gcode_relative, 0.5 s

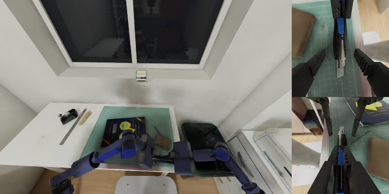R 302 -113 56, 11 76 -64, 99 -13 0, 8. L 314 -50 39, -7 -47 -88, -99 15 0, 52. Base. Camera 131 0 713, 72 1 -69, 1 -100 0

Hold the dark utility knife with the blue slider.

T1 G91 G1 X2.0 Y16.4 Z-5.5 A0.0 B0.3 C-0.6 S0.0
T2 G91 G1 X-1.5 Y-4.2 Z-17.3 A-0.2 B0.0 C-0.1 S44.7
